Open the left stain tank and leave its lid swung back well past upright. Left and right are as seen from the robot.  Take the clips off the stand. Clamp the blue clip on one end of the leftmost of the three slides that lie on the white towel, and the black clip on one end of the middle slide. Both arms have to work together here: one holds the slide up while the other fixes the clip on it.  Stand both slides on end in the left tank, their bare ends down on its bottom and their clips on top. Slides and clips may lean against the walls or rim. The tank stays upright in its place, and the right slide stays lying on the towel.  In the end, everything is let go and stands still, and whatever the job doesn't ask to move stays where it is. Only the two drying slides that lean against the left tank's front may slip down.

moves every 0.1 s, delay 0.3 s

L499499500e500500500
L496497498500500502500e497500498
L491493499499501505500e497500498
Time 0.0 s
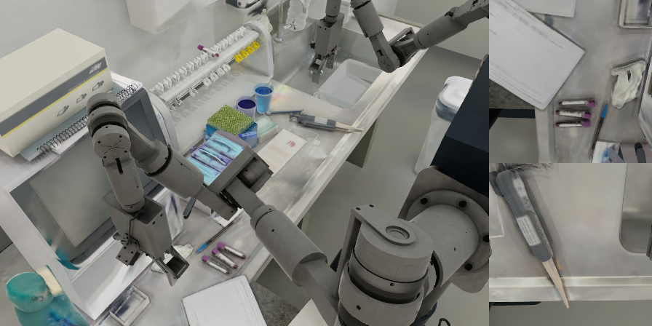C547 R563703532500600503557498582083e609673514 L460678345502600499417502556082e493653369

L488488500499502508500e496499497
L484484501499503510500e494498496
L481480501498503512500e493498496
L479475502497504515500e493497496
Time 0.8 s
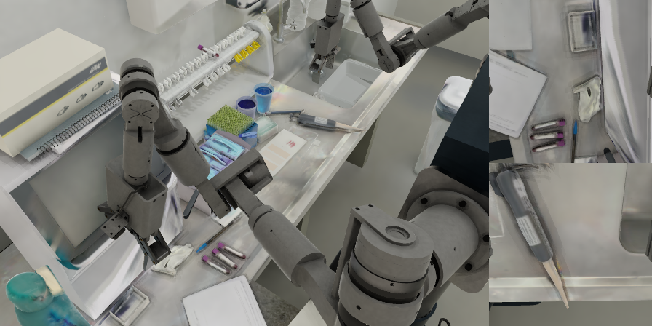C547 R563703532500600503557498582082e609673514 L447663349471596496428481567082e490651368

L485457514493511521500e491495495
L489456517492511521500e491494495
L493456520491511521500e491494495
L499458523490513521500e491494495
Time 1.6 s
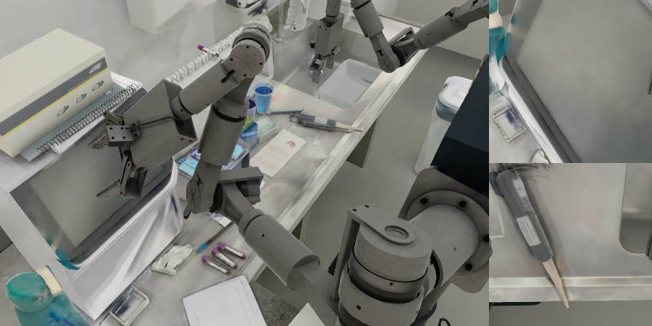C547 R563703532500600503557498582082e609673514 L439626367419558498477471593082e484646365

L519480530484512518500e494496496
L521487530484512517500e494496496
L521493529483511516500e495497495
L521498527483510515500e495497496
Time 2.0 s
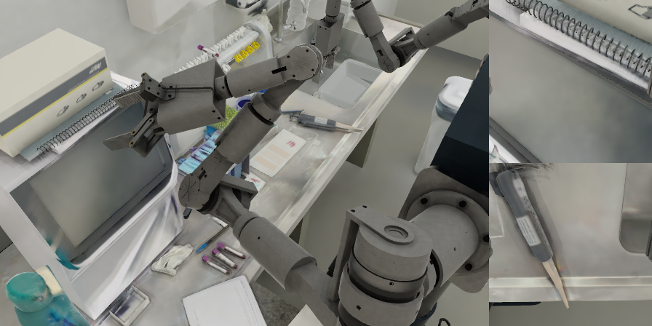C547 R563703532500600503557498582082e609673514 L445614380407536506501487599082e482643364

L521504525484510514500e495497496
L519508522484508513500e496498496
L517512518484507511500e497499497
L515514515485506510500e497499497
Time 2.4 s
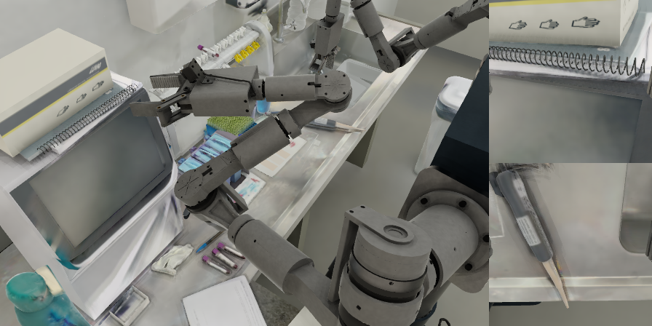C547 R563703532500600503557498582082e609673514 L455612394403515517519516597082e481642363

L512514512486505509500e497499497
L510514509488504508500e497499497
L507514506490503506500e497500497
L505512504492502504500e497500497
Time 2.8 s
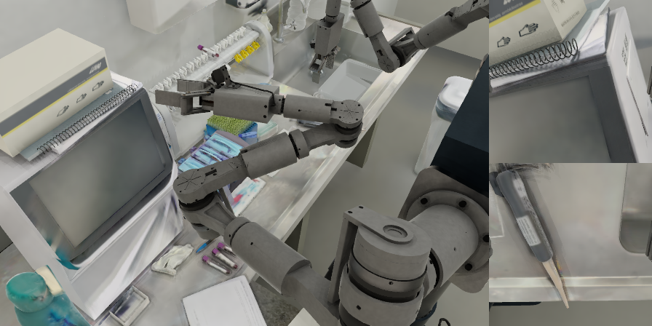C547 R563703532500600503557498582082e609673514 L463617403404504526525542587082e480641363

L502508501495501503500e498500498
L500505499498500502500e497500497
L498502497e498501498
L497500497
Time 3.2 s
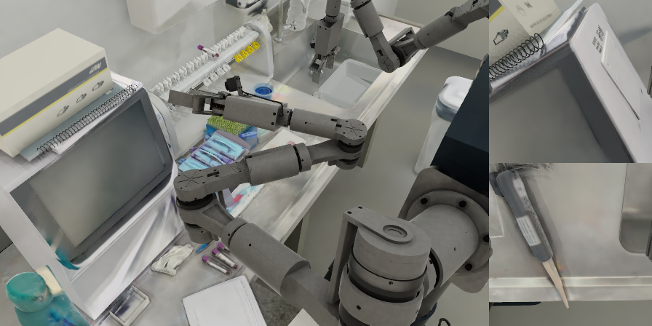C547 R563703532500600503557498582082e609673514 L468622407405500531526557578082e479641362

L497501497
L497501497
L497500496
L498500498
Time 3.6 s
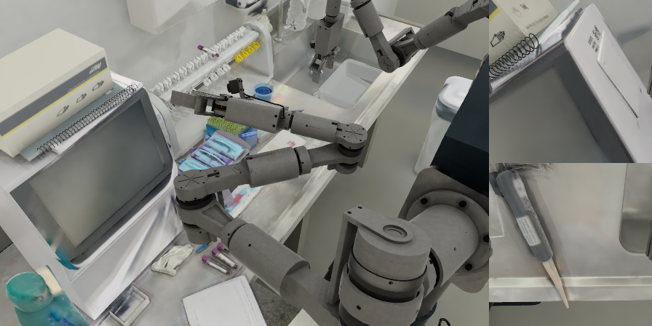C547 R563703532500600503557498582082e609673514 L468623407405499532525558577082e479641362

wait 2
L500500502500501500500e499499500
L503500508500503500500e499497500
L506500517501505500500e499494502
L509502525502508500500e498492502
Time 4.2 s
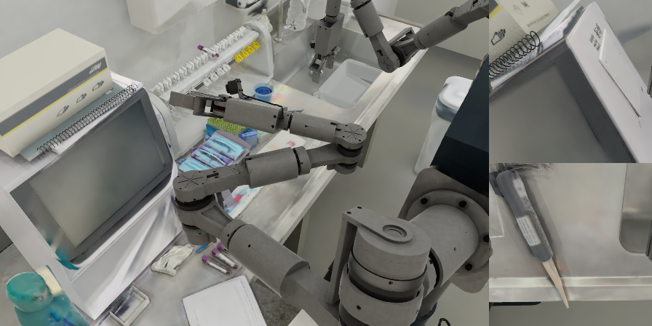C547 R563703532500600503557498582082e609673514 L467623407405499532525558577082e479640362

L512504531502510500500e497489503
L514508536502511499500e497486504
L516513540502512498500e497484504
L517519540501513496500e497483504
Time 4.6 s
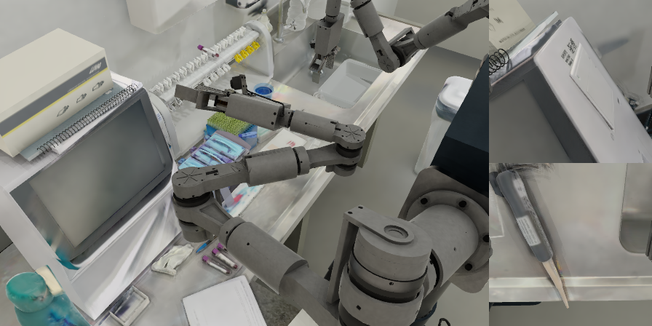C547 R563703532500600503557498582082e609673514 L471624416409499541533556576082e478638362

L517526538500512494500e497482504
L516533536500511492500e498480505
L514539532499509489500e498479505
L510544525498507487500e499478504
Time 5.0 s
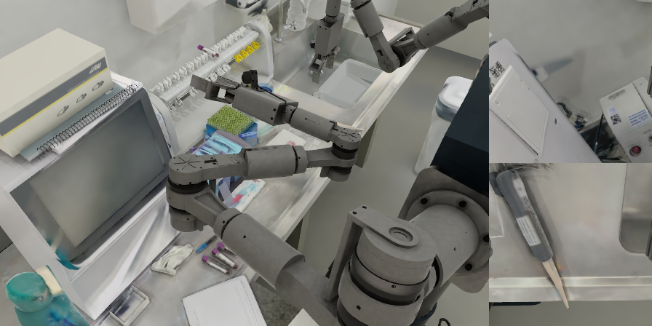C547 R563703532500600503557498582082e609673514 L478632433418503558551552569082e477631364

L506549518497505486500e498478503
L501551511497501485500e499478503
L497551504497498483500e500478503
L493550498497496483500e499478502
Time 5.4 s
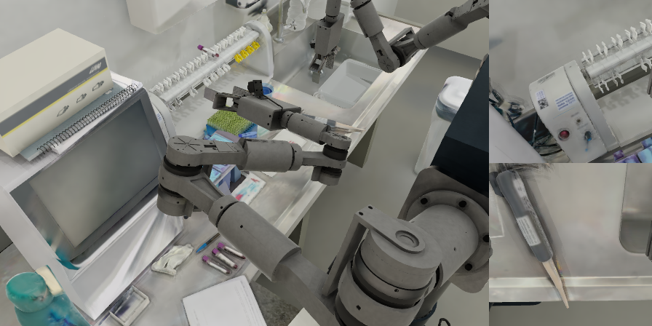C547 R563703532500600503557498582082e609673514 L484652446429519568568541560082e476622366

L489547493497493483500e499479501
L487544488498491484500e500481501
L486538485499490485500e501482501
L486533483499489486500e501483501
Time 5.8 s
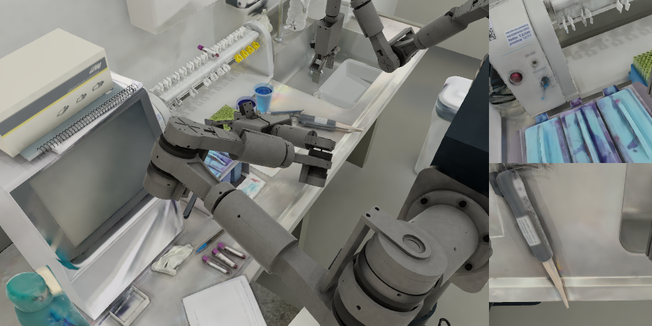C547 R563703532500600503557498582082e609673514 L482678446435544562575522563082e476612367

L487526484500488488500e501486501
L489522485500489490500e501489501
L490517487500491493500e501491500
L492511491500494495500e501493500
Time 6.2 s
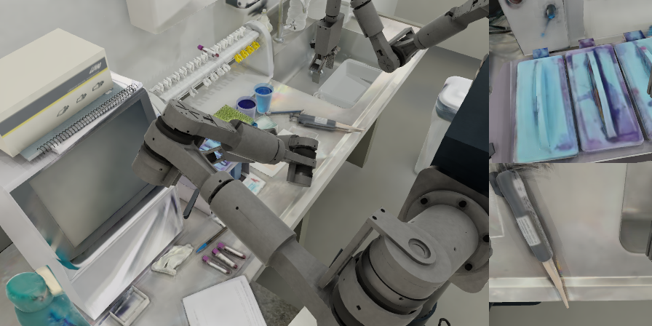C547 R563703532500600503557498582082e609673514 L477692440437558552567508574082e476606367

L496506495500497497500e500495499
L498501498e500499500
hold
hold
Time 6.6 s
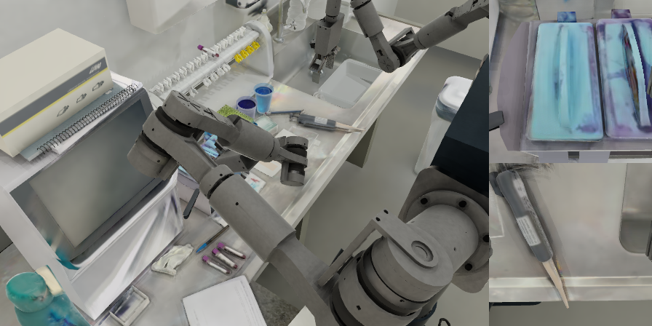C547 R563703532500600503557498582082e609673514 L474699435437564544558501581082e476602367

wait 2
R499500500e500500500
R496501501502501500500e499499500
R492501502505501500500e498499499
R488501502507501500500e496498498
R483501502508502500500e494497498
R479500502510502501500e494496499
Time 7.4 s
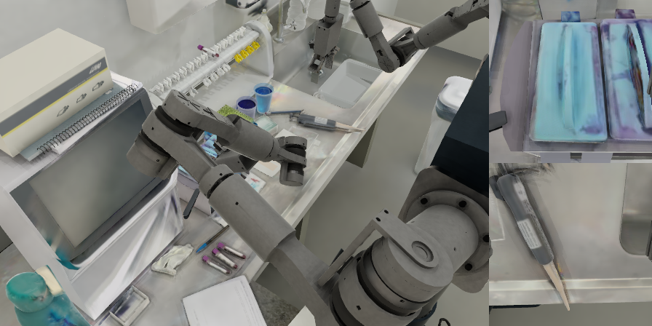C547 R562703533500600505558496581082e609673514 L473699435437564544558501581082e476602367

R475499502512502502500e494496498
R471499501513501503500e493496498
R467497499514500505500e493495498
R465495497516500507500e492495498
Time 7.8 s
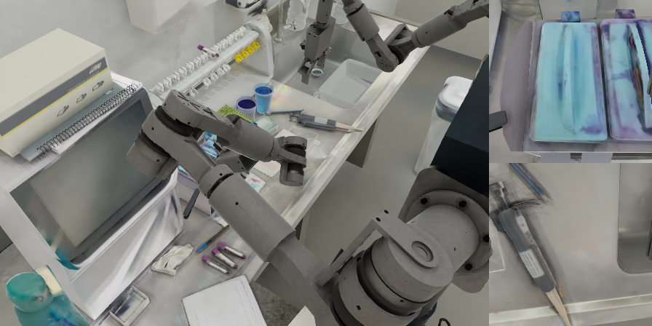C547 R552703535499598522562483577082e606671513 L473699435437564544558501582082e476602367

R462493494516499509500e492494498
R458491490516498510500e491493498
R456490485516496512500e490492498
R454488479515494514500e492493498
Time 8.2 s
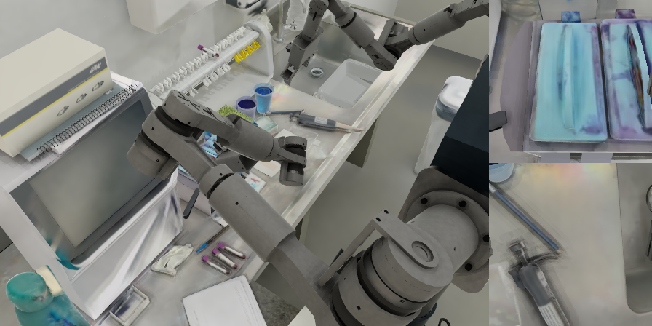C547 R539702534491591541564474572082e603669513 L473699435437564544558501582082e476602367

R455487474513493516500e491492499
R455486467512490517500e492491500
R458487460511488517500e491490499
R461489453509487517500e490490499
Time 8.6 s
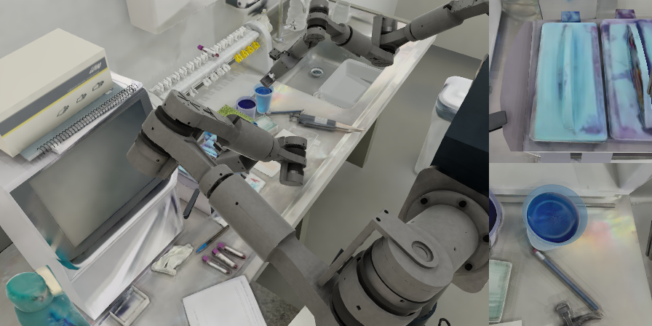C547 R519697527470575559566472569082e600666512 L473699435437564544558501582082e476602367

R465491447506485516500e490489499
R470493443504483515500e491489500
R477496440503482514500e492489501
R484501437501481513500e492489501
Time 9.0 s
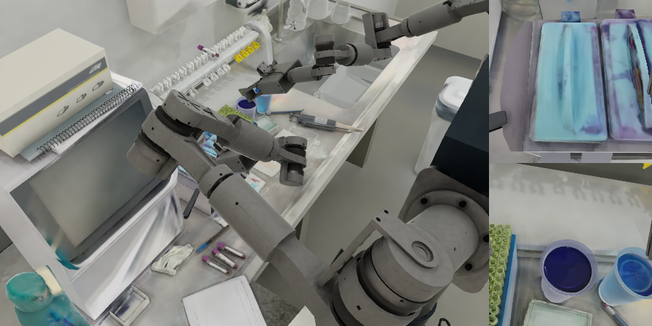C547 R501691508441554561560479577082e596662512 L473699435437564544558501582082e476602367

R491505437500481511500e492489501
R498508439499481508500e492489501
R504511442498481506500e493489501
R510513447497482504500e493489501
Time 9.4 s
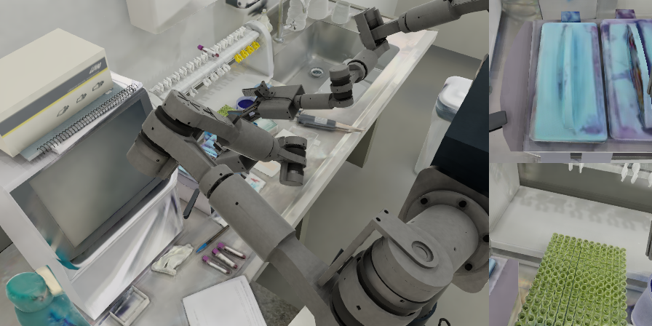C547 R492690481417537542540489591082e593657512 L473699435437564544558501582082e476602367

R514515452497483502500e494490501
R515515459498485501500e494491500
R516515466498487500500e494492499
R516514472498489500500e495494500
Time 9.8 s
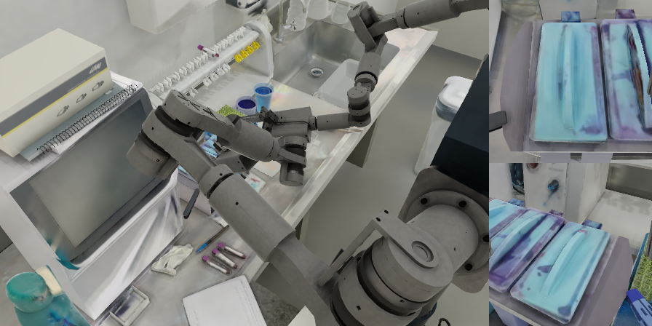C547 R494695456406530515514496599082e590653513 L473699435437564544558501582082e476602367

R513511479499492500500e496496499
R510509485499494499500e497497499
R506505492499497499500e499497500
R502502498e499499500
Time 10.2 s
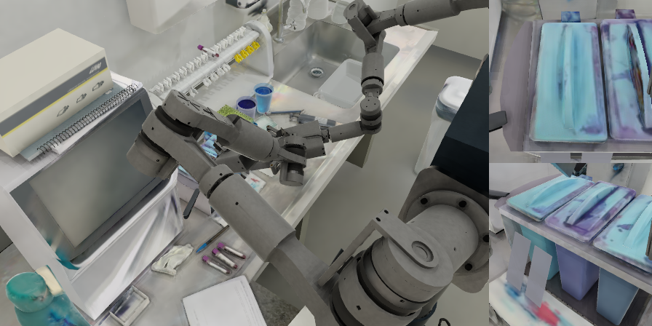C547 R501701442405530496496499600082e588650513 L473699435437564544558501582082e476602367

hold
hold
hold
hold
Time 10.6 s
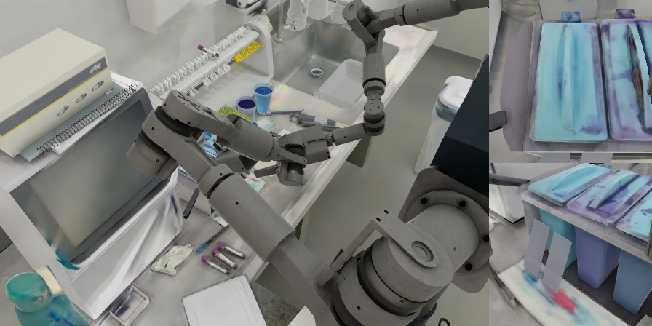C547 R503703438405531492491500600082e587649512 L473699435437564544558501582082e476602367

R500500500500500500495 L498503502500500500495
R500500499500499500495 L496507504500500500495
R500500500500500500493 L494508504500499500495
R500500500500500500493 L493509503500499500493
R500500500500500500493 L496509502500500500493e496513497
R500500500500500500493e494494498 L499509501500500500493e497514498
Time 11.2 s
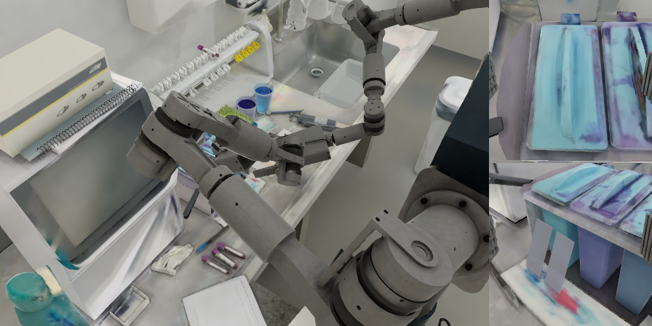C547 R503703438405531491491501600076e587649512 L472701436437564544557500582076e476603367

R500500499500499500493e494492498 L501508500500500500493
R500499499500500500493 L501506500500500500493
R500500501500500500493 L501503500500500500493
R500500500500500500493 L500501500500500500493
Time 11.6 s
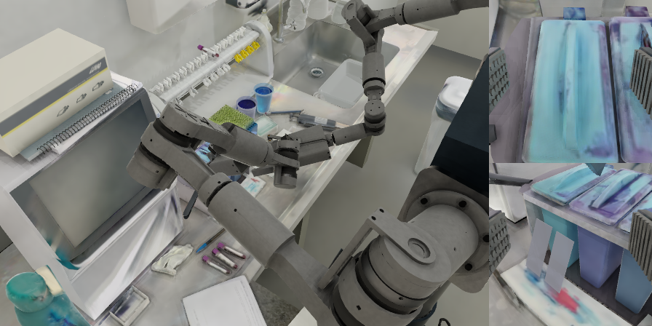C547 R504703438405531491491501600066e586648512 L470704437437564543557500582067e475607366

R500500500500500500493 L500500500500500500493
R500500500500500500493 L500500500500500500493
R500500501500500500493 L500500500500500500493
R500500500500500500493 L500500500500500500493
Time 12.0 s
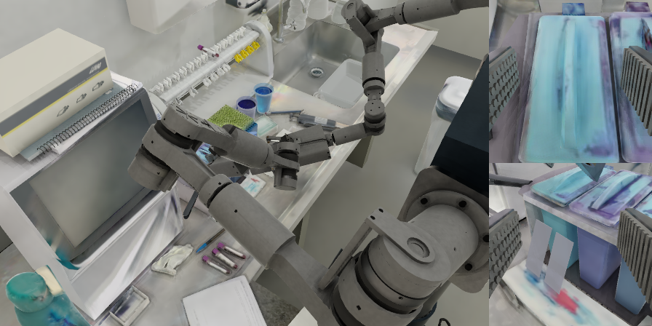C547 R503703438405531491491501600053e586647512 L470705437437564543557500582055e475608367

R500500500500500500493 L500500500500500500493
R500500501500500500493 L500500500500500500493
R500500500500500500493 L500500501500500500493
R500500499500500500493 L500500500500500500493
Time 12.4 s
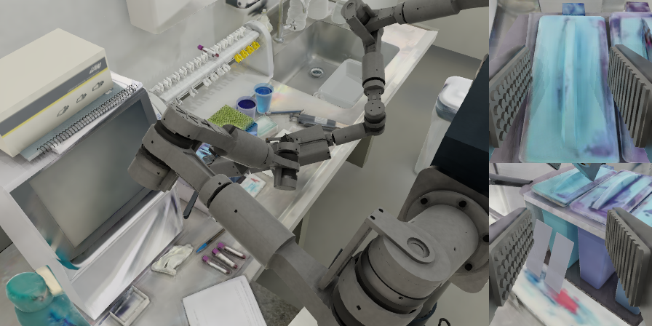C547 R503703438405531491491501600042e585647512 L470705437437564543557500582043e475608367

R500500500500500500493 L500500500500500500493
R500500500500500500493 L500500500500500500493
R500500500500500500493 L500500500500500500493
R500500500500500500493 L500500500500500500493
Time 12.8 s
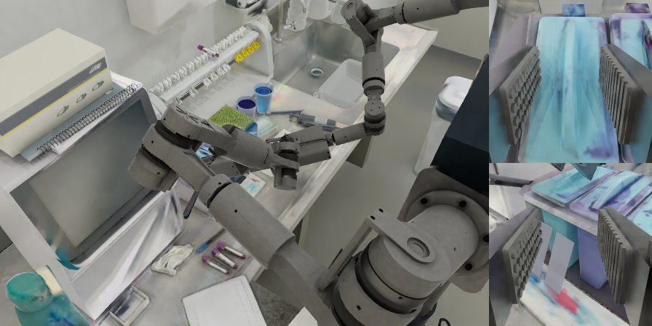C547 R503703438405531491491501600031e585647512 L470705437437564543557500582033e475608367

R500500500500500500493 L500500500500500500495
R500500500500500500493 L500500500500500500493
R500500500500500500493 L500500500500500500493
R500500500500500500494 L500500500500500500495
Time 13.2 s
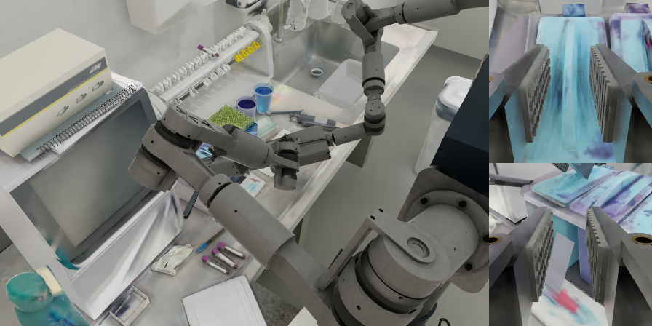C547 R503703438405531491491501600017e585647512 L470705437437564543557500582019e475608367

R500500500500500500495 L500500500500500500494
R500500500500500500495 L500500500500500500495
L500500500500500500495
L500500500500500500495
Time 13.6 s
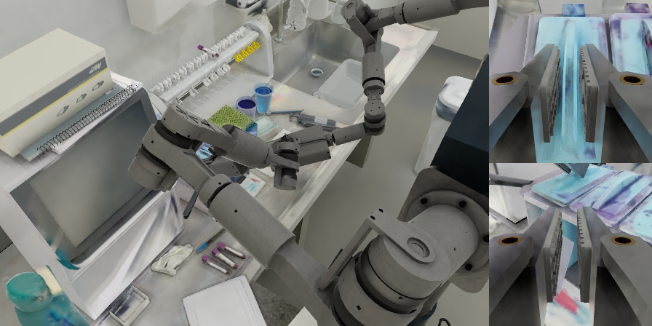C547 R503703438405531491491501600006e585647512 L470705437437564543557500582011e475608367

L500500500500500500495
L500500500500500500495
L500500500500500500507
hold
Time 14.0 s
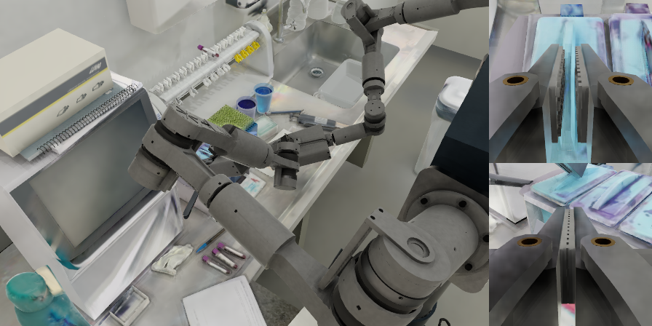C547 R503703438405531491491501600000e585647512 L470705437437564543557500582006e475608366

L499497501498500498500
L497495501497500495500
L496492502495500492500e489486487
L496491503493500490500
Re495495497 L498493502496499493500
Re494494497 L497493503497499494500
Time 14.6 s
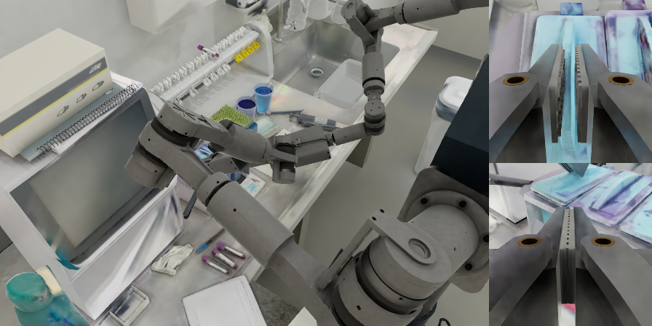C547 R503703438405531491491501600000e585647512 L470705437442571540558501582006e473604365

L497494503495500492500
L496492503495500493500
L497494502497500495500
L497495503497499495500
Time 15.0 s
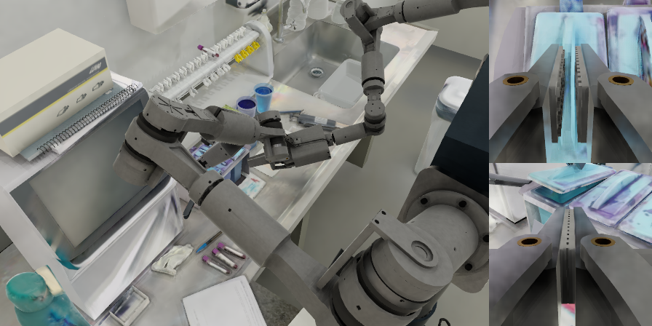C547 R503703438405531491491501600000e584646511 L470703437451581533558501582006e471599361

L497496502496499495500
Re494494497 L498495503497500495500
Re494493496 L498496502497500495500
L497496502498500496500
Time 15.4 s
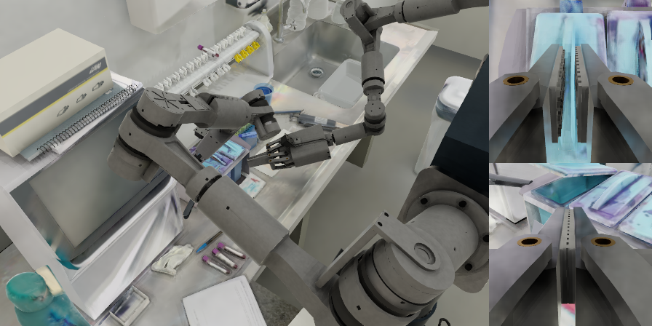C547 R503703438405531491491501600000e584645511 L469701438458586528557501582006e470595359

L498497502498500497500
L498498501498500497500
L499498502498500497500
L499498502498500497500
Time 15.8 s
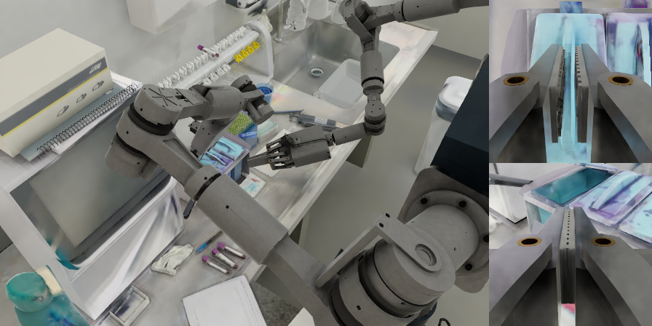C547 R503703438405531491491501600000e583644511 L468700439464590524557501582006e470593359

Re495494496 L499498502498500497500
Re494494496 L499498502498499497500
L499498502498499497500
L499498501499500497500
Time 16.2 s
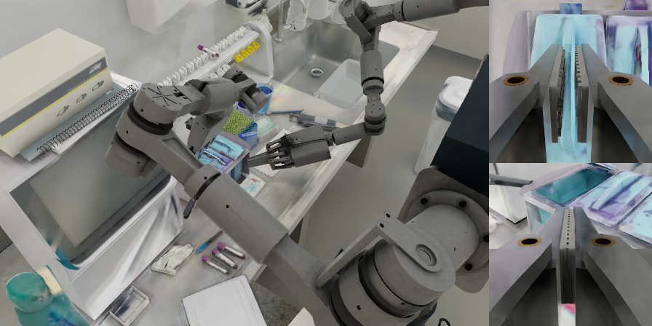C547 R503703438405531491491501600000e582644510 L467699439468592522557501582006e470593359

L499499501499500497500
L498499500497500497500
L498499500497500496500
L499500501498500497500
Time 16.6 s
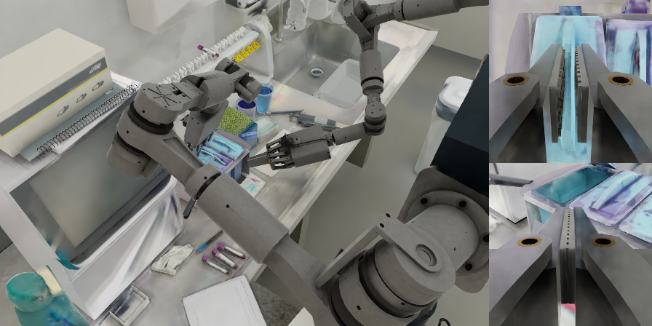C547 R503703438405531491491501600000e581643510 L466698440473594519557500582006e470593359

Re495494496 L499499501499500498500
Re494493496 L499499501498500497500
hold
hold
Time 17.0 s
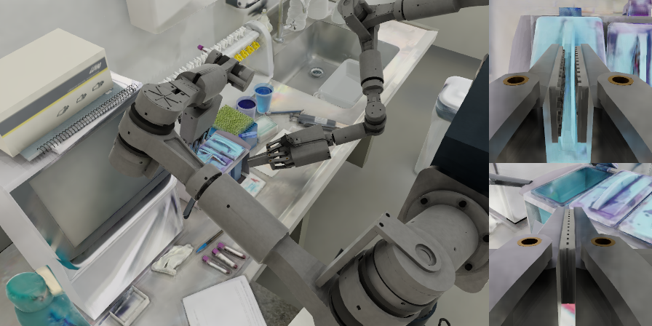C547 R503703438405531491491501600000e581642510 L465697440476596516557500582006e470593359

hold
hold
hold
hold
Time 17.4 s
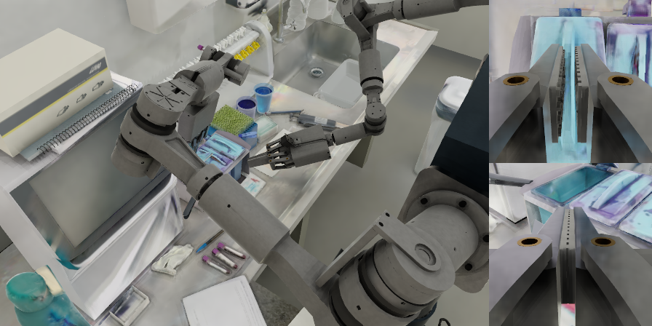C547 R503703438405531491491501600000e580641509 L465697440479597514557500582006e470594360

hold
hold
R494499500
R488499500
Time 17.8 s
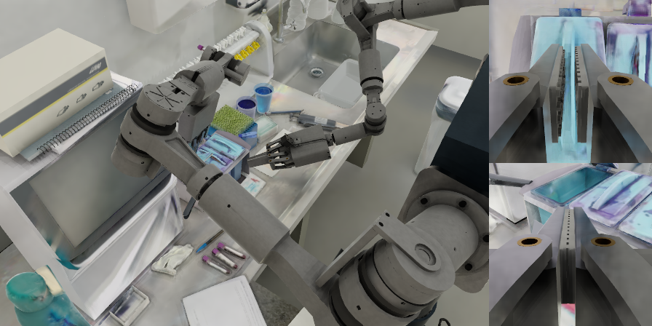C547 R503703438405531491491501600000e580641509 L465697440479597514557500582006e470594360

R491499500
R491499500
R488499500
R486498500
R486499500
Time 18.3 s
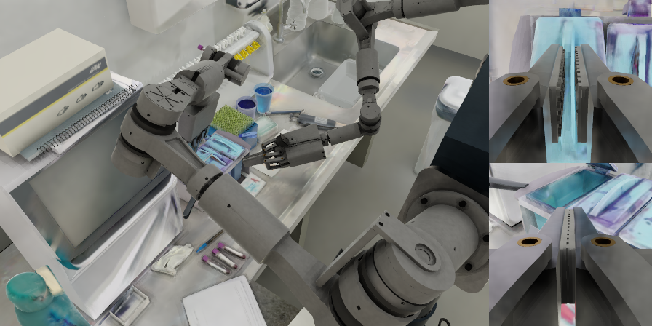C547 R500703438405531491491500600000e579639508 L465697440479597514557500582006e470594360

R487499500
R487499500
R487500500
R486500500
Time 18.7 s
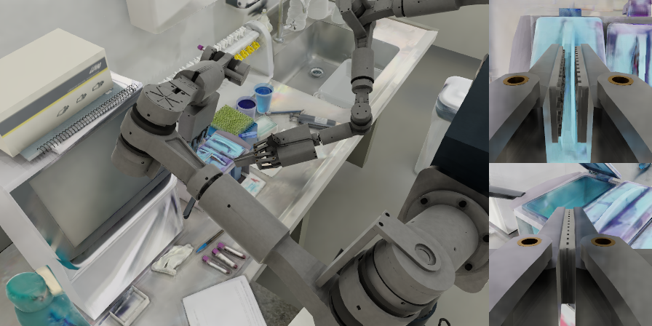C547 R494703438405531491491500600000e577638507 L465697440479597514557500582006e470594360

R488500499
R488500499
R487500499
R486500500
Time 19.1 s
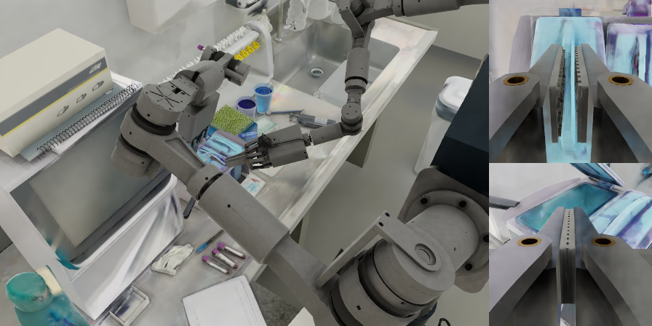C547 R488703438405531491491500600000e576637506 L465697440479597514557500582005e470594360

R488500500
R488500500
R486500499
R486500500
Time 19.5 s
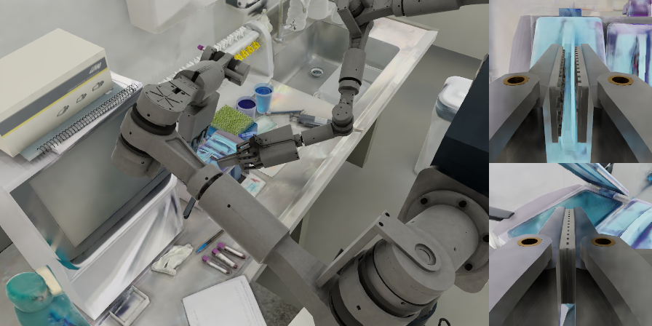C547 R483703437405531491491500600000e575636504 L465697440479597514557500582005e470594360

R488500500
R488500499
R487500499
R487500500
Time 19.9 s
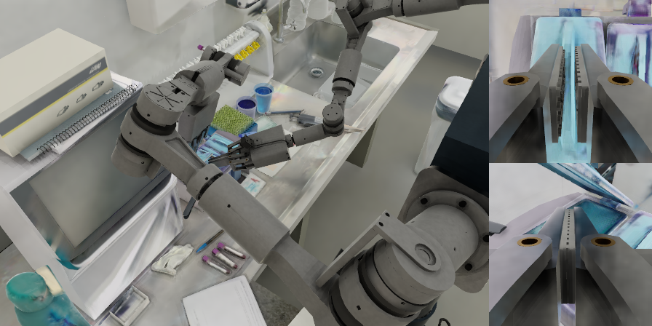C547 R477703437405531491491500600000e574635502 L465697440479597514557500582005e470594360

R489500500
R491500500
R496500499 L500500500501500500523
L500500500500500500523
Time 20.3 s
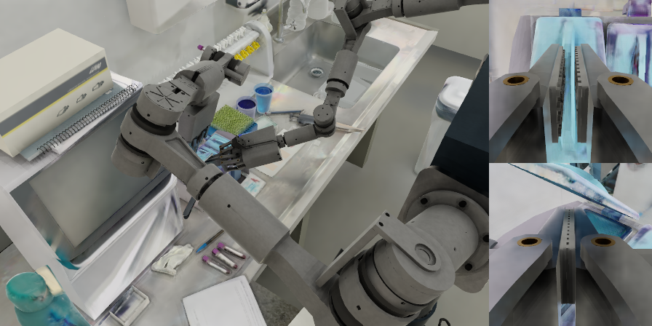C547 R472703437405531491491500600000e573635500 L465697440479597514557500582005e470594360

L500500499500500500517
hold
hold
hold
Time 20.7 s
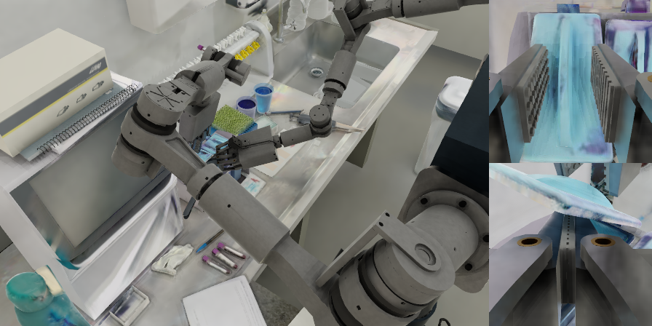C547 R470703437405531491491500600000e572635499 L465697440479597515557500582026e471594360

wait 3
L501494500
L502488499
L502491499
L503491498501500501500
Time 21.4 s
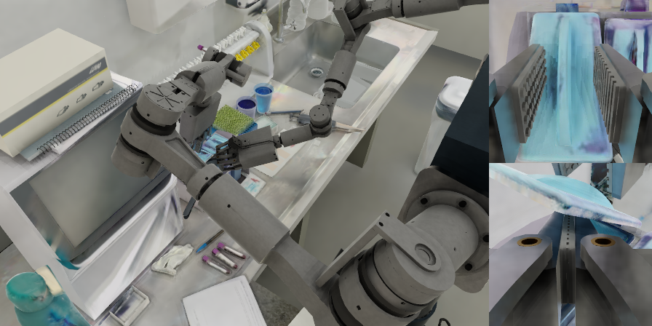C547 R470703437405531491491500600000e572635499 L466697440479597515557500582027e470594360

L504489497501500502500
L504487497501501502500
L504487496501500502500
L504487496501500502500
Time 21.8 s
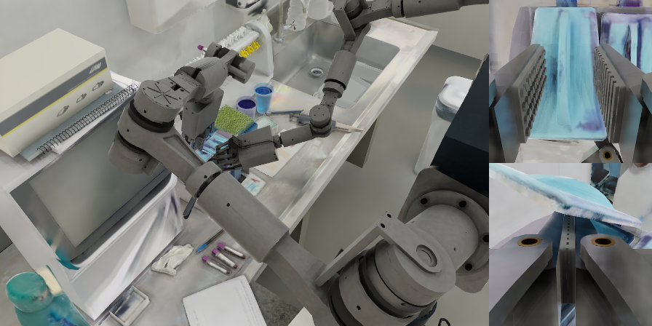C547 R470703437405531491491500600000e572635499 L468692439478596515557500582027e470590358

L503491498
L505495496503500504500
L508496493505500507500
L510496491505501507500
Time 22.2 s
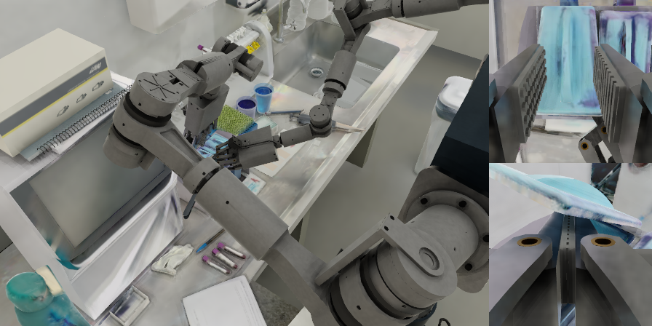C547 R470703437405531491491500600000e572635499 L469688437476596516557501582027e470587357

L507497493504501506500
R495500503 L507497493504501506500
R490499507 L509496491505500507500
R491499507 L508497492504501506500
